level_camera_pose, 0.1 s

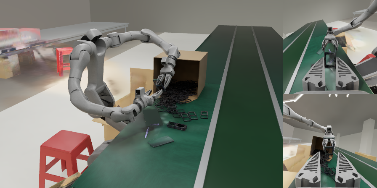R 96 585 1652, 51 -11 85, 84 -17 -52, 73. L 138 574 1726, -34 57 -75, -84 17 51, 48. Camera 810, 0 34 94, 100 0 0
R524646663551489585584483448073 L535643681466557425416517551048

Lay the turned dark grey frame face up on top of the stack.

L535644681466557425416517551041
